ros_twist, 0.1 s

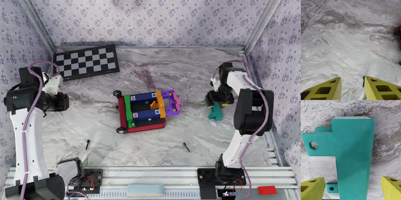R 334 -331 42, 0 0 -100, 11 -99 0, 64. L 227 339 255, 46 0 -89, 2 -100 1, 24. Camera -170 -2 953, 50 0 -86, 0 -100 0

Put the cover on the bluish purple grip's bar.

right_twist: {linear: {x: 0.000, y: 0.000, z: 0.000}, angular: {x: 0.00, y: 0.00, z: 0.00}}
right_gripper: {position: 0.064}
left_twist: {linear: {x: 0.000, y: 0.000, z: 0.000}, angular: {x: 0.00, y: 0.00, z: 0.00}}
left_gripper: {position: 0.024}
